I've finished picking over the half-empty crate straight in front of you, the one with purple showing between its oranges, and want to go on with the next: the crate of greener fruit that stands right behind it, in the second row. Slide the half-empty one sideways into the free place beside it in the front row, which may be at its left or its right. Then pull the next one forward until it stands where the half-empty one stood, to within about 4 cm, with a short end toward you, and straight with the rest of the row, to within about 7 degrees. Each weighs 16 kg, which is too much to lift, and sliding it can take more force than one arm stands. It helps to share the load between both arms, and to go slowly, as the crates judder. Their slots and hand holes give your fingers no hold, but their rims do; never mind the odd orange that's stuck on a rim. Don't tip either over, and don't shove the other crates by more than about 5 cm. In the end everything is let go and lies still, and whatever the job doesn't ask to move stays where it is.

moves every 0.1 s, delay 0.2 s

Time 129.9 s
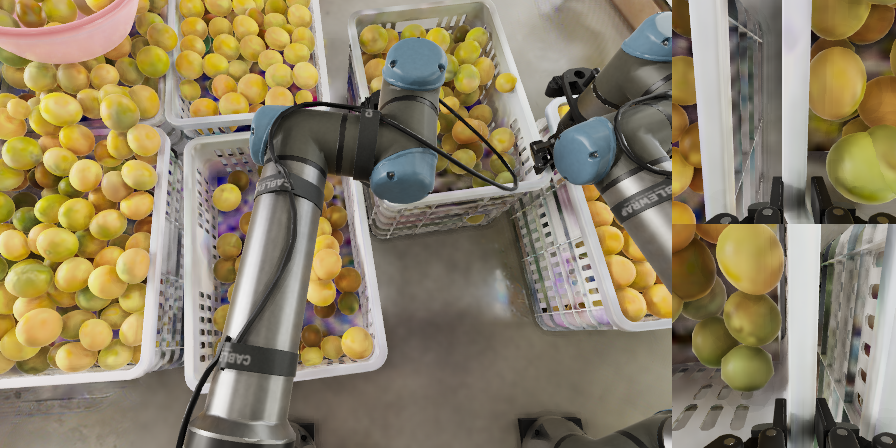C573 R607674334502600490599500515021 L526672322502600491599500515021

R500498489 L500499488498501500500
R500499487 L500499486
R500498489 L501499489
R500498492 L502499491
R500497491 L502499489
R501498489 L503498485
R501499486 L504499483
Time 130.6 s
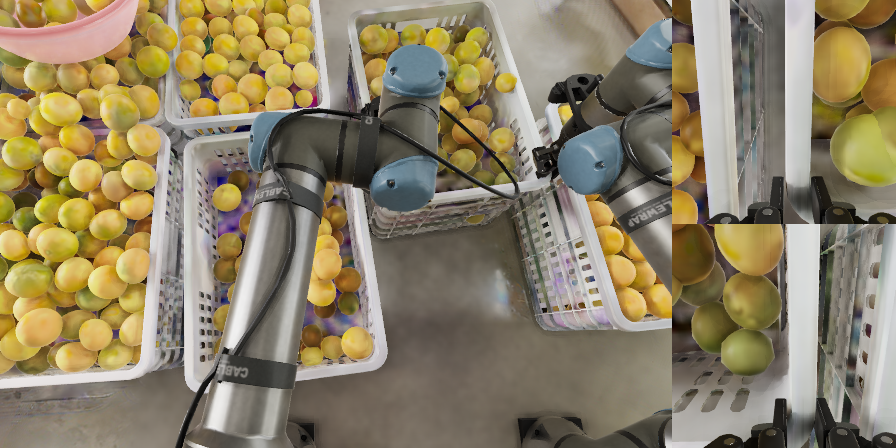C573 R607673330502600490599500514021 L525672318501600491599500514021

R502499485 L504498481
R502497480 L504497476
R500500500 L500500500500500500500
R500500500 L500500500
R499505519 L499502513
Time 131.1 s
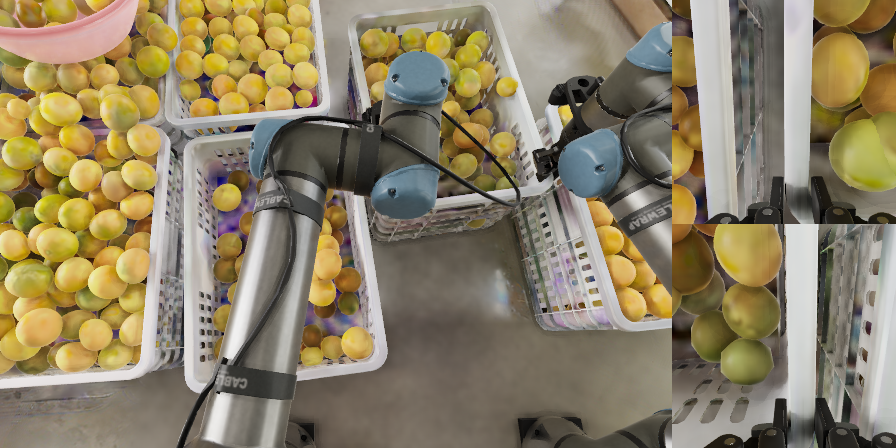C573 R608673326502599490599500514021 L526672314501600491599500514021

R499502513 L499501507
R500502503 L499501504
hold
hold
R500499494 L500499494
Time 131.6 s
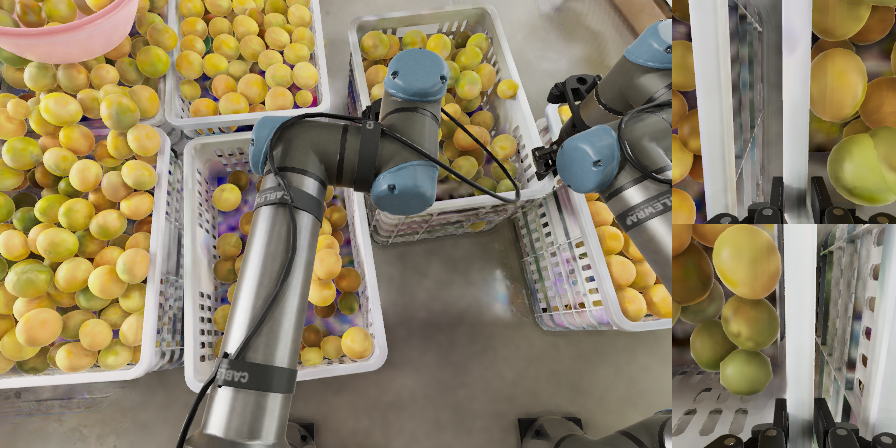C573 R608674330502599489599500514021 L526673318501600491599500514021

R499497488 L501499489499500500500
R499497483 L502499484
R499497487 L502499487
R501498489 L502499489
R501498491 L502499489
R501498488 L503498485
R502499486 L504499483
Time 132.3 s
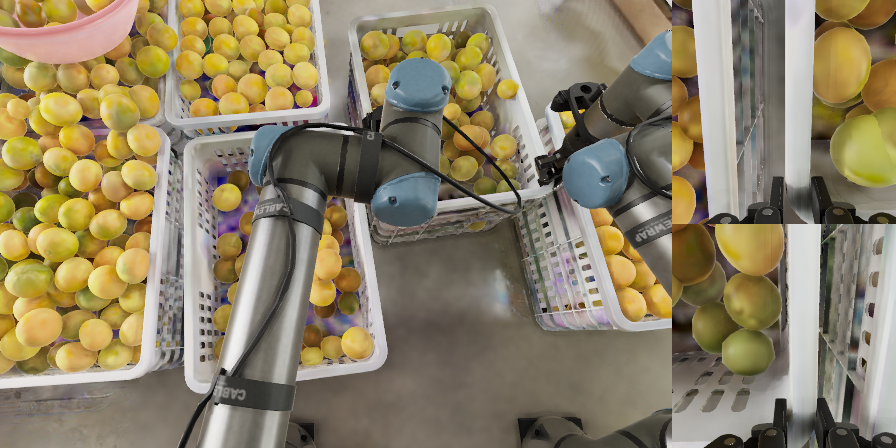C573 R608673325502600490599500514021 L526672314501600491599500515021

R502498481 L504498476
R500500500500500500500 L500500500500500500500
R500500500 L500500500
R498504517 L499502513
R498501512 L499502508
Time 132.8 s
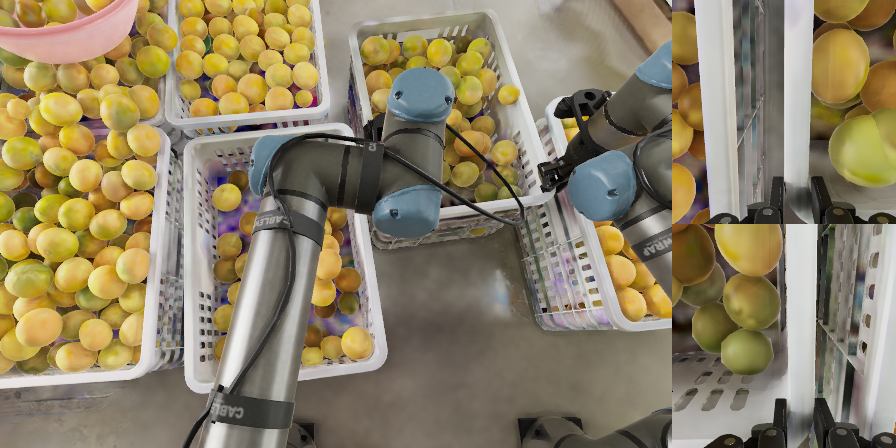C573 R608674323502600490599500514021 L526672312501600492599500515021

R500501504 L499501504
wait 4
R500500494 L501500494
R501500488499500500500 L502499488498501500500
R501499485 L502499486
R501499488 L502498488
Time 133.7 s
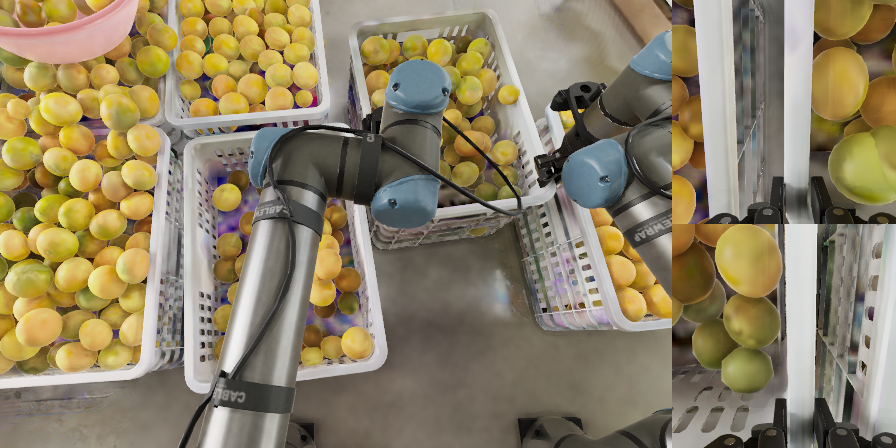C573 R608674325502600490599500514021 L526673312501600491599500515021

R500499489 L502498490
R500499490 L502498489
R501498488 L503498485
R501498486 L504499483
R502499485 L504499482
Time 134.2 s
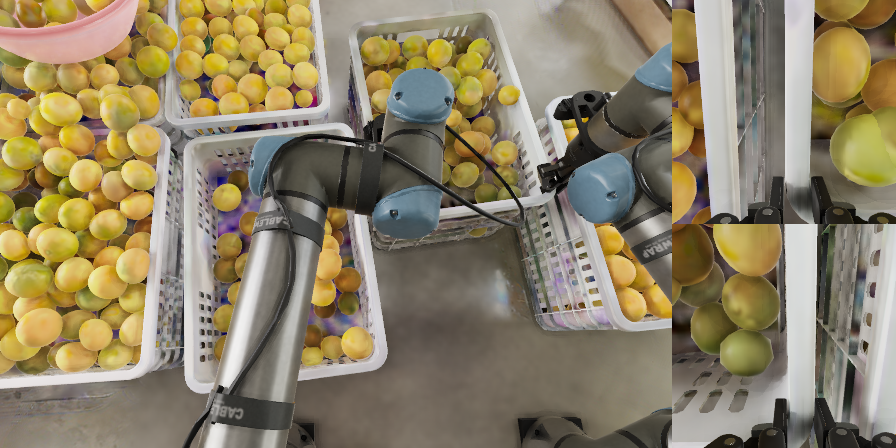C573 R608673321502600491599500514021 L526672309501600491599500514021

R502498483 L504497475
R500500500500500500500 L500500500500500500500
R500500500 L500500500
R500502508
R500501505 L501499504
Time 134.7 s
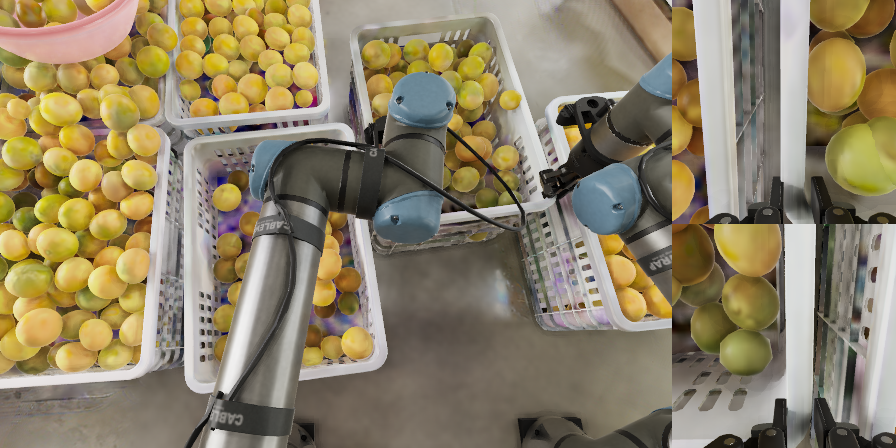C573 R608674320502600491599500514021 L526673309501600491599500514021

L500500500
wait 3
R499500497499500500500 L499499494499500500500
R497499493 L499499489498501499500
R498498491 L500499487
R499497491 L501499490
R501497490 L502499488
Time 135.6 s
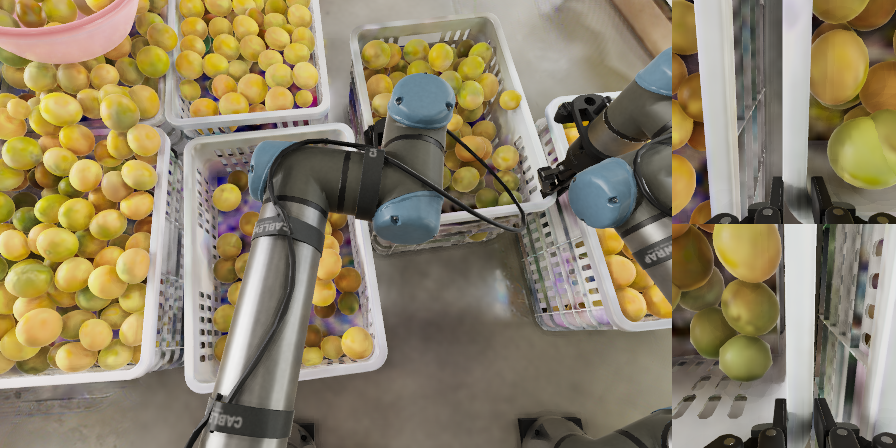C573 R608674319502600490599500514021 L526672308502600490599499514021

R501497489 L502499484
R502498486498500500500 L503498481
R502497482 L504497476
R500500500500500500500 L500500500500500500500
R500500500 L500500500
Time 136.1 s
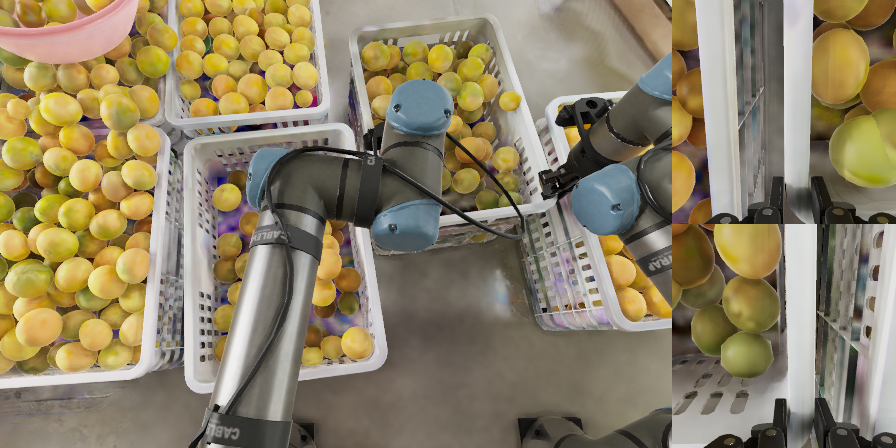C573 R608673317502600491599500514021 L526673306502600491599499514021

R499500500 L499503511
L499502507
R499501503 L500501504
hold
hold
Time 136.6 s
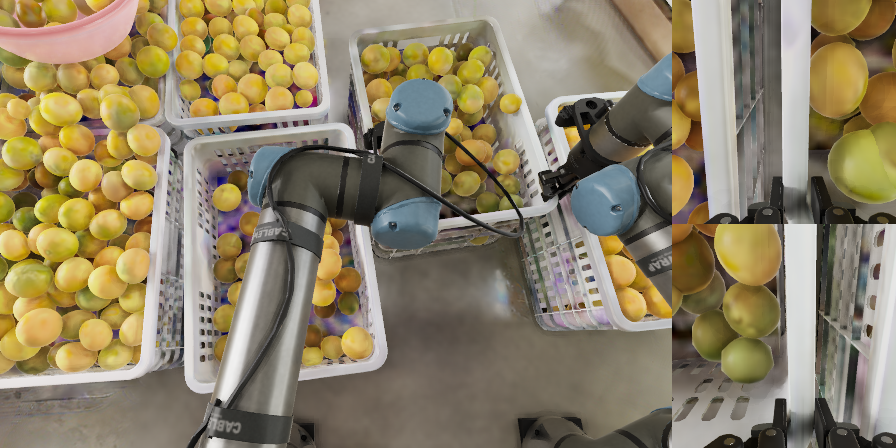C573 R608673318502600491599499514021 L526673307502600491599499514021

R499500497499499500500 L501497495
R499500494 L501495489499499500500
R499501494 L501496488
R500499493 L501498490
R500498493 L502499492
R501497490 L503499489
R501498489 L503499486
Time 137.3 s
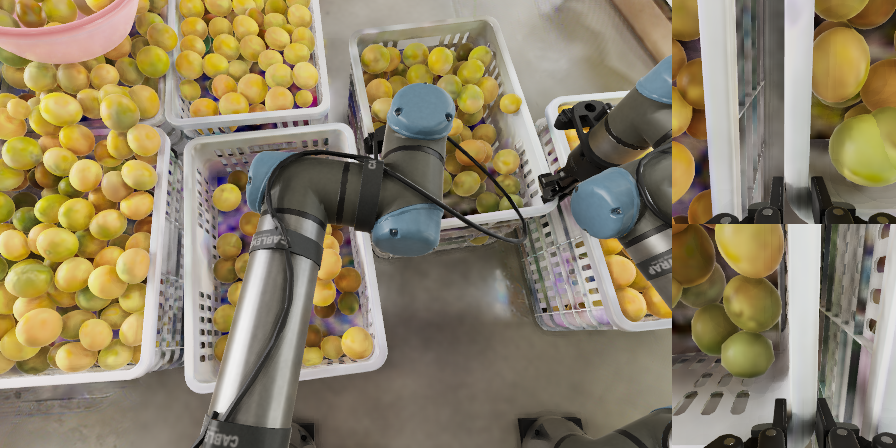C573 R608673316502600490599500514021 L527672305502600491599499515021

R502499486 L504499483
R503500485 L504499481
R503500483 L504498475
R500500500500500500500 L500500500500500500500
R500500500 L500500500
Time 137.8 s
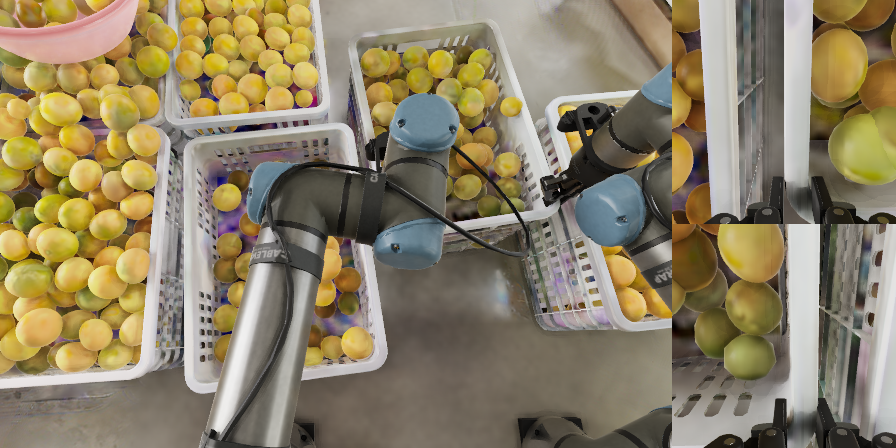C573 R608673315502600491599500514021 L527672303502600492599499515021

R498502511
R499501508 L500501504
R499502503
hold
hold
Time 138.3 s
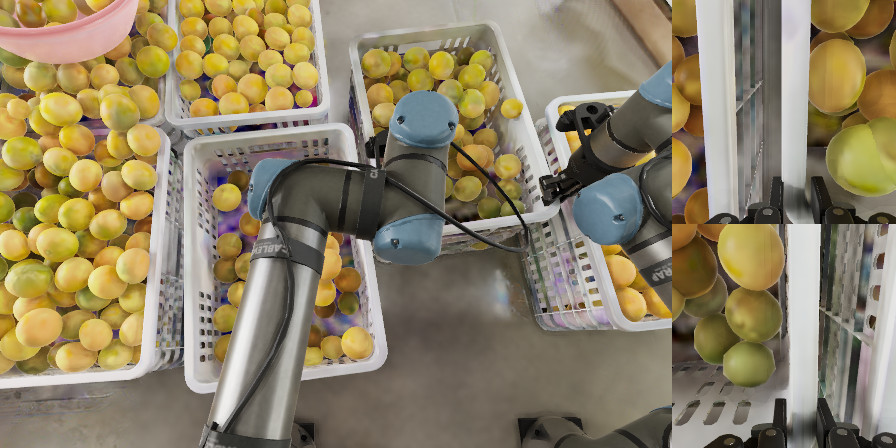C573 R608674316502600491599500514021 L527672303502600492599499515021

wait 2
R500500495499500500500 L500499496499500500500
R501500490498499500500 L500499491497500500500
R502500487 L500498488
R502499489 L501498489
R502498490 L502498489
R502498489 L503499486
R502498485 L504497480
